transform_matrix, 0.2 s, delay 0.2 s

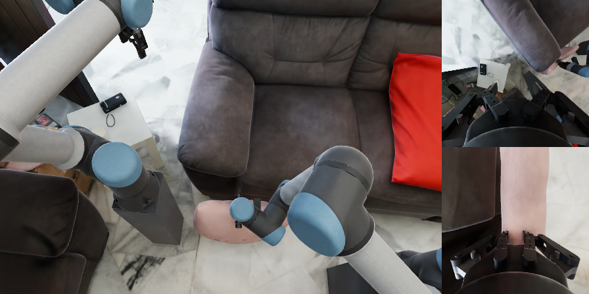R 106 117 338, 24 6 -97, -93 -26 -25, 27. L 326 528 915, 1 1 -100, -49 -87 -1, 85. Camera -225 84 1492, 46 15 -88, 29 -96 -1
right matrix: 0.269 -0.932 0.241 0.106 -0.963 -0.262 0.063 0.117 0.005 -0.249 -0.968 0.338; gripper: 0.027
left matrix: 0.874 -0.486 0.012 0.326 -0.486 -0.874 0.009 0.528 0.006 -0.013 -1.000 0.915; gripper: 0.085

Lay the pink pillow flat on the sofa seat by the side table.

right matrix: 0.269 -0.931 0.248 0.095 -0.963 -0.260 0.068 0.113 0.001 -0.257 -0.966 0.362; gripper: 0.000
